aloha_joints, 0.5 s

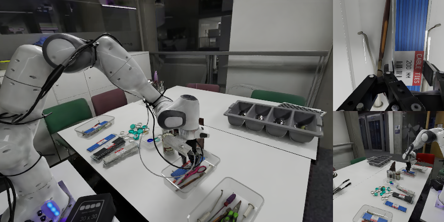R joints -19 32 -13 -113 10 142 -32, 514 -317 63, -4 -1 -100, 10 99 -1, 48. Camera 27 -674 627, 65 64 -41, 68 -73 -7
[-0.323, 0.555, -0.222, -1.979, 0.182, 2.483, -0.550, 0.55]

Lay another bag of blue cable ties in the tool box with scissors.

[-0.359, 0.623, -0.190, -1.943, 0.218, 2.541, -0.593, 0.10]
